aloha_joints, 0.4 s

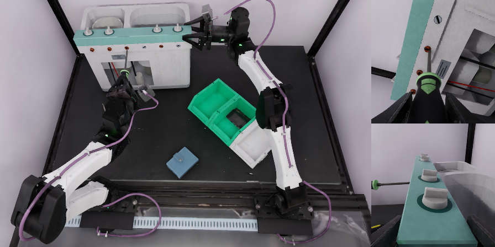R joints 20 146 137 14 -68 6, 539 52 311, 4 100 3, 100 -4 -1, 57. L joints -22 58 26 30 -30 72, 344 252 270, 99 13 -3, 1 -31 -95, 31. Camera -176 22 955, 47 3 -88, 4 -100 -1
[-0.386, 1.009, 0.445, 0.531, -0.530, 1.248, 0.35, 0.346, 2.556, 2.395, 0.249, -1.193, 0.097, 0.66]

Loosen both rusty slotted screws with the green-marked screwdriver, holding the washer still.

[-0.398, 1.014, 0.429, 0.569, -0.558, 1.313, 0.22, 0.342, 2.556, 2.395, 0.248, -1.188, 0.103, 0.59]
